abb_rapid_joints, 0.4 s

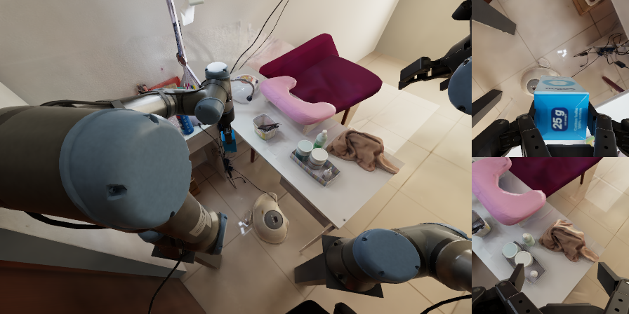R joints -73 -53 -112 -76 82 14, 369 -370 434, 49 0 -87, -1 -100 0, 87. L joints -90 -85 -125 -60 90 -108, 406 170 141, 0 1 -100, 96 29 0, 55. Camera -118 2 763, 56 16 -82, 16 -98 -8
T_ROB_R: MoveAbsJ [-73.4,-52.8,-112.4,-76.3,82.2,14.1], vmax, fine, tool0;
T_ROB_R: g_MoveTo 87.0;
T_ROB_L: MoveAbsJ [-90.2,-85.5,-124.7,-59.9,90.5,-107.9], vmax, fine, tool0;
T_ROB_L: g_MoveTo 55.4;

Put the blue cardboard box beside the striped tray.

T_ROB_L: MoveAbsJ [-107.9,-92.3,-119.8,-58.3,90.4,-105.3], vmax, fine, tool0;
